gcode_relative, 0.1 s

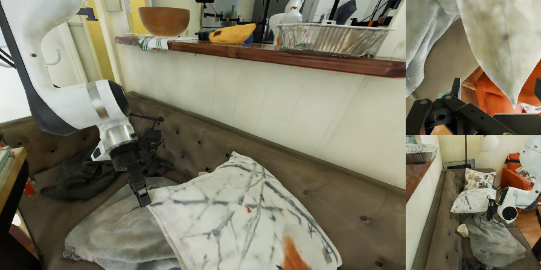R 394 -165 268, 5 -81 -59, 3 -59 81, 87. Camera 378 -449 660, 45 70 -55, 85 -52 3

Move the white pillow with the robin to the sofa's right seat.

G91 G1 X-0.6 Y16.9 Z12.3 A0.0 B0.0 C0.0 S87.6
